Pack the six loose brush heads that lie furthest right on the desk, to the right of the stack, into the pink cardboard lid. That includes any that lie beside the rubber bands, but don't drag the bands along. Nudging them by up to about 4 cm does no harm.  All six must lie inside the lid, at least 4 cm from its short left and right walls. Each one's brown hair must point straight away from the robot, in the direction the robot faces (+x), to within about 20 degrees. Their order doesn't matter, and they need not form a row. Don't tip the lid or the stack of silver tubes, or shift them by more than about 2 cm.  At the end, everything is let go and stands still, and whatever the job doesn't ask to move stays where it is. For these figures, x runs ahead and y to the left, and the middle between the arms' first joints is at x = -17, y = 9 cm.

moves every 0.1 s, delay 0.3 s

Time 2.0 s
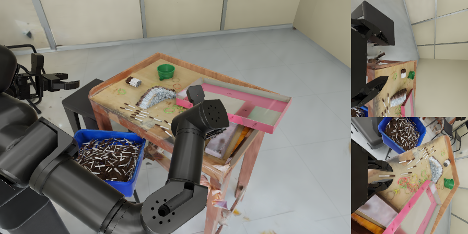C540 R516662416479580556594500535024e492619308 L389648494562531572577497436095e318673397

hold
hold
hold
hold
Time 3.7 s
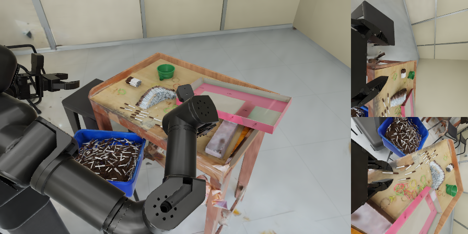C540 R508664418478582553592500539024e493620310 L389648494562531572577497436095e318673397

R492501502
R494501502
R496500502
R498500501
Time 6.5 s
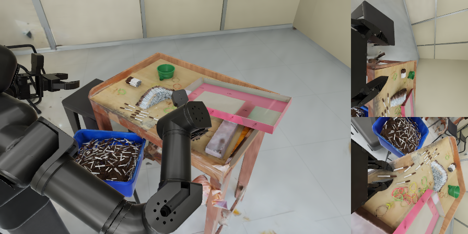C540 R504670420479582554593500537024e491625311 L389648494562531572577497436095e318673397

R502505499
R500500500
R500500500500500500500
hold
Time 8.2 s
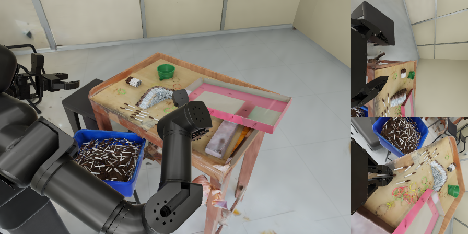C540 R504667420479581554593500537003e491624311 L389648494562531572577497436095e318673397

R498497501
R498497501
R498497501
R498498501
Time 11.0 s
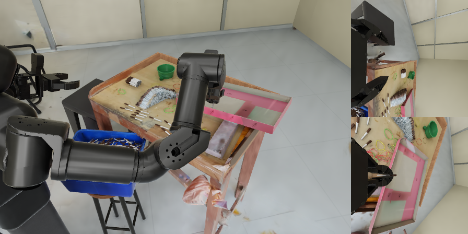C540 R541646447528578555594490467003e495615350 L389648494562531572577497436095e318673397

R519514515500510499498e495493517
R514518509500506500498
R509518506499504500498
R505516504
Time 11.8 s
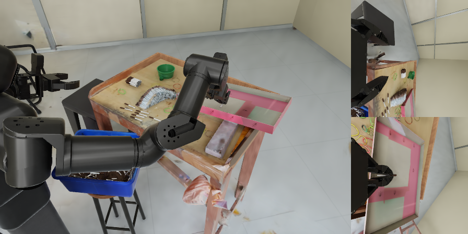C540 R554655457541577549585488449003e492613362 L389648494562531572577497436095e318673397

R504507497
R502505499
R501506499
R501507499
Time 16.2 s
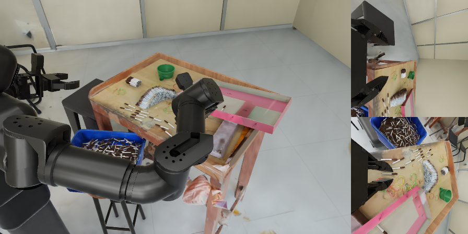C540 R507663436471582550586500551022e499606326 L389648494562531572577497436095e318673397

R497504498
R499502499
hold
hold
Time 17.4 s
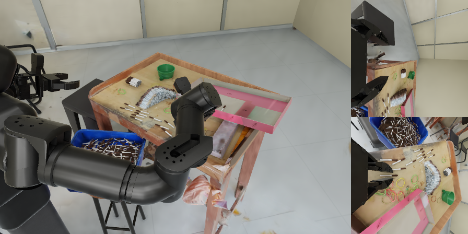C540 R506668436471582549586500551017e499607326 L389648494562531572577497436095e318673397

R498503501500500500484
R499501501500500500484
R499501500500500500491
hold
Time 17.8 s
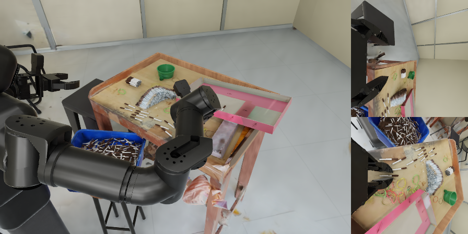C540 R505671436471582550587500550013e498608326 L389648494562531572577497436095e318673397

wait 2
R499495499
R499489499
R500477500
R501467502
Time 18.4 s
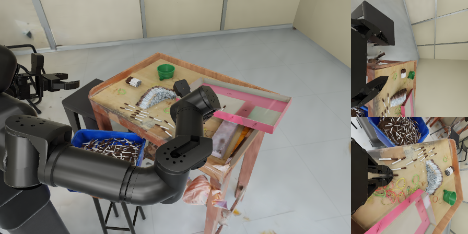C540 R505671436472582550587500550003e499608326 L389648494562531572577497436095e318673397

R501476503
R501490502
R501497500
R501497500
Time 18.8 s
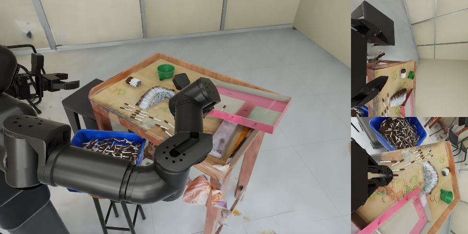C540 R505662436471582549587500550003e499606326 L389648494562531572577497436095e318673397

R501497500
R501497500
R501498500
hold
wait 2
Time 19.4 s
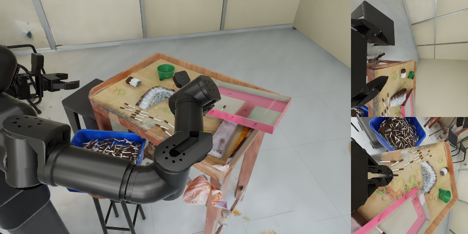C540 R505661436472582550587500550003e499605326 L389648494562531572577497436095e318673397

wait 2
R507493504501509500498
R514485509502517499498
R521481513502518498498
R524482517502517498498
R516489512501511499498
R518490512501512499498
R526490516501516499498
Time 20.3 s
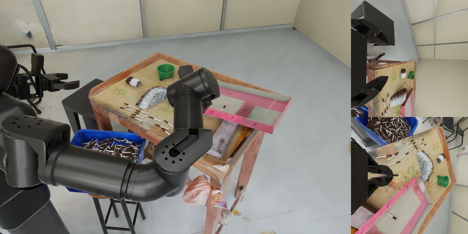C540 R514655440488581557597497526003e499605329 L389648494562531572577497436095e318673397

R517491513501511500498
R518493513501512499498
R526493517501516498498
R517495513501511500498
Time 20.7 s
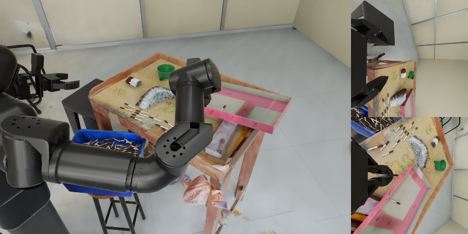C540 R521652445498581559599495510003e499605335 L389648494562531572577497436095e318673397

R518496512501511500498
R527497516500516498498
R517498514500511500498
R517502513501512500498
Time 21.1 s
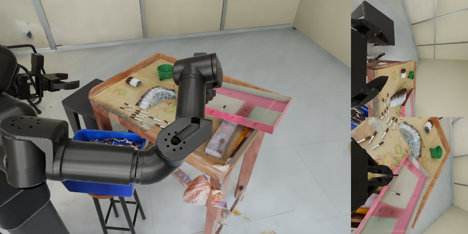C540 R530649450511580559599493491003e498606343 L389648494562531572577497436095e318673397

R527505515501517498498
R515507512500511500498
R511512508500510501498
R515514507500513499498e494503516
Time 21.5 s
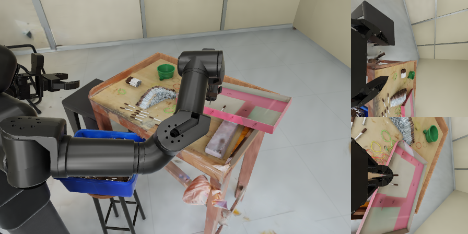C540 R540648455526579556595490471003e496608352 L389648494562531572577497436095e318673397

R509518508500512500498e494503515
R507516504499508499498
R502515503499504500498
R501513502499503501498
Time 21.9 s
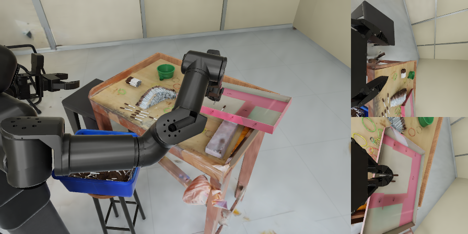C540 R546653459536578551588489455003e493610360 L389648494562531572577497436095e318673397

R501511501
R500509501
R500509501
R499507501
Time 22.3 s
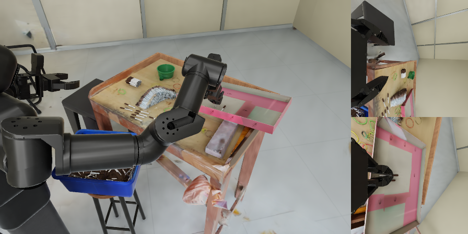C540 R548657460539579548585488449003e492611363 L389648494562531572577497436095e318673397

R499507500
R499508500e502499496
R499509500e502499496
R503506497
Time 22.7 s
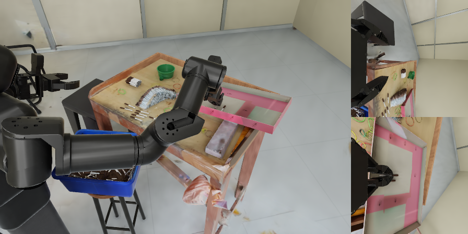C540 R549659460539579548585488449003e491612363 L389648494562531572577497436095e318673397

R501503499500500499516
R500502499500500500516
R499503499500500500512
R500502500500500500505
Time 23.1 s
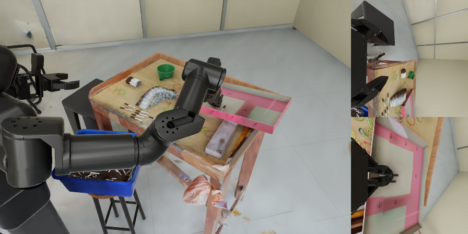C540 R548661461540578548585488449005e492612362 L389648494562531572577497436095e318673397

hold
hold
hold
hold
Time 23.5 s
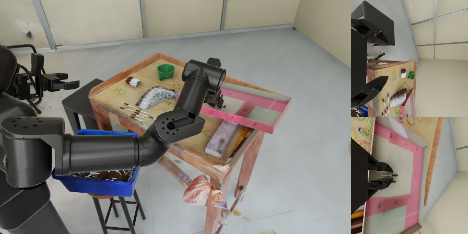C540 R548662461539578548585488449017e492612362 L389648494562531572577497436095e318673397

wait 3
R497490499500497500500
R495479498500494501500
R486471491500488501505
R475472484500483501505
R470483481500483501500
R469493481500484501500
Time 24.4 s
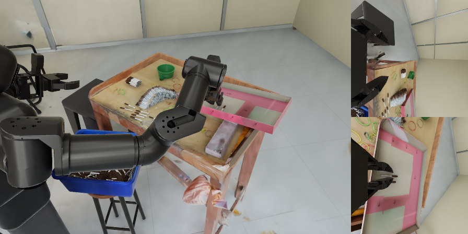C540 R545655459533579551590490458019e494609358 L389648494562531572577497436095e318673397

R473500483499487501500
R474503484499487500500
R469505483500485501500
R474505483499487501500
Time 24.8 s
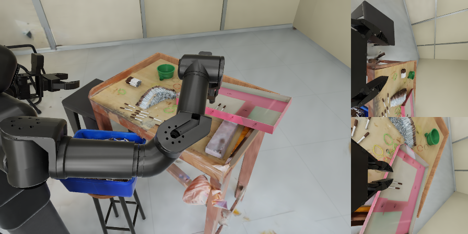C540 R533651452519580557597492479022e498607345 L389648494562531572577497436095e318673397

R475506483499488500500
R471508482499486501500
R474509483499487501500
R474509484499487500500
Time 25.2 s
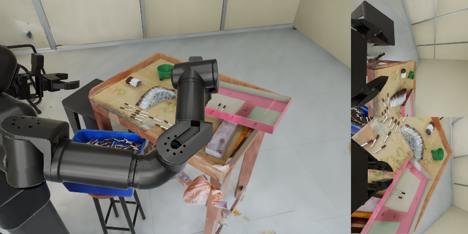C540 R523652447507580560600494496022e499606336 L389648494562531572577497436095e318673397

R471511482499486501500
R474511483498488501500
R475512483498487501500
R475511484499485501500
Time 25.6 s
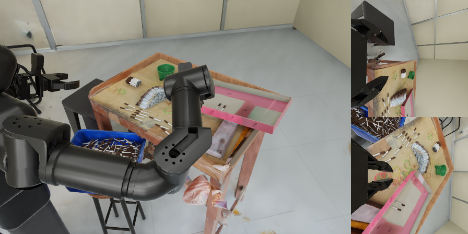C540 R510655439492580559598495519022e499605326 L389648494562531572577497436095e318673397

R480511485499488501500
R483509488498487501500
R486508490498486501500
R489507492499489501500
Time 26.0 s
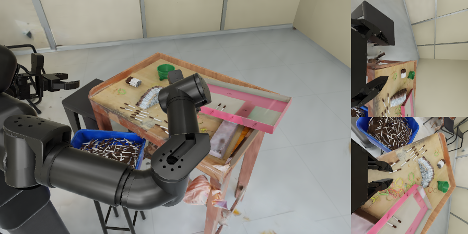C540 R500660434480581556593497537022e498604321 L389648494562531572577497436095e318673397

R493507493499488501500
R494506494498487500500
R495505496498490500500
R496502499500494501500
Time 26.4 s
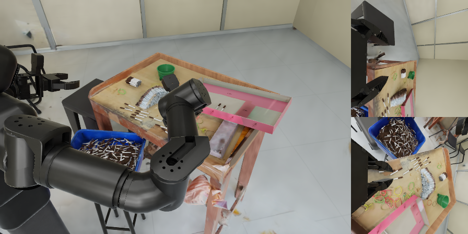C540 R495662431470581550585499553022e498604319 L389648494562531572577497436095e318673397

R498503499500497501500
R497504497
R496505497500499500500
R495504497500498500500
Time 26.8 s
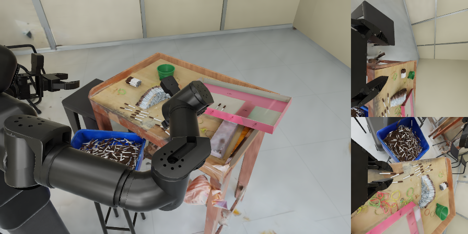C540 R494663429464582545578500563022e498605320 L389648494562531572577497436095e318673397

R497503497
R499501498
hold
hold
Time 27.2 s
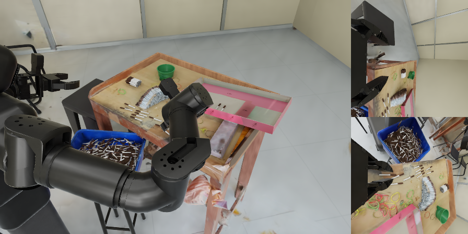C540 R492665429463582544576500565022e498605320 L389648494562531572577497436095e318673397

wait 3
R500506500500502500500
R500511501
R499513500499502500500
R499512501
R498509500
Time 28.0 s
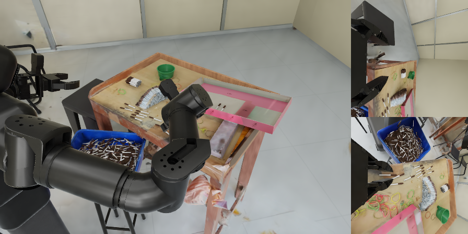C540 R492666428463582544577500564022e498605319 L389648494562531572577497436095e318673397

R498506500
R500502501500501501478
R500501501500501501478
R501501501500501500486
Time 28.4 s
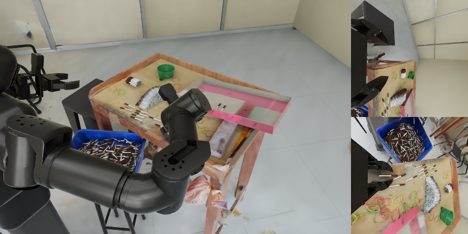C540 R492671428464582544578500563022e498606319 L389648494562531572577497436095e318673397

hold
hold
hold
R500495500
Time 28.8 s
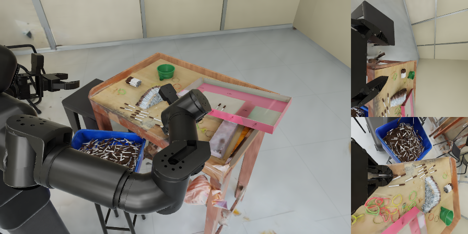C540 R492670428464582545578500563003e498606319 L389648494562531572577497436095e318673397

R500489500
R500477501
R500468502
R500477502
R500490502
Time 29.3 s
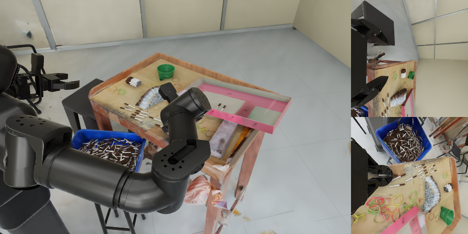C540 R492668428464582544578501562003e498606319 L389648494562531572577497436095e318673397

R500498500
R500498500
R500498500
R500498500
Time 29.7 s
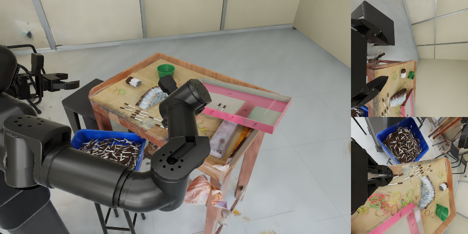C540 R492662428464582544578501562003e498604319 L389648494562531572577497436095e318673397

R500498501
R500498501
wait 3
R507493505501508500498
R514486511502517499498
R521482516502518498498
R523483519502516498498
R518488515501511499498
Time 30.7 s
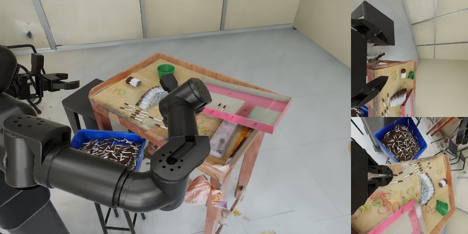C540 R495659430471582550586500551003e498604320 L389648494562531572577497436095e318673397

R519490515501512499498
R526489519501516499498
R520491515501511499498
R520492516501512499498
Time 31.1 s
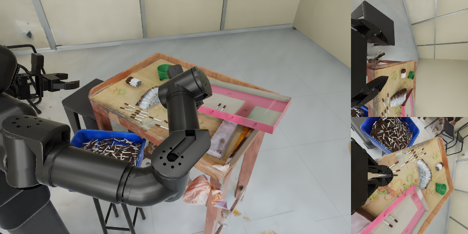C540 R504654437484581556594497533003e499603325 L389648494562531572577497436095e318673397

R525493519501516499498
R519493516501511499498
R521494516501512499498
R527495519501516499498
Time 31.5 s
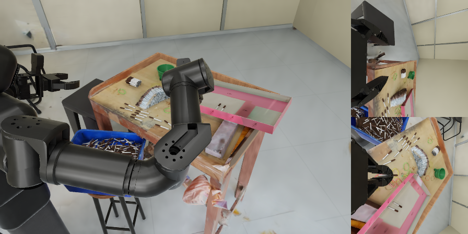C540 R514650444497581559599495512003e499604333 L389648494562531572577497436095e318673397

R519496516501511500498
R520498515500512499498
R527499519500516498498
R518500516500511500498
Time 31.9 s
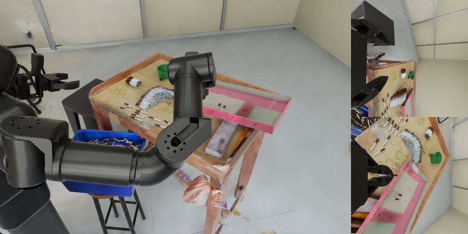C540 R522648450508580560600493496003e498606341 L389648494562531572577497436095e318673397

R519504515500512500498
R527507518500516498498
R517508515500511500498
R514513510500512500498e494501516
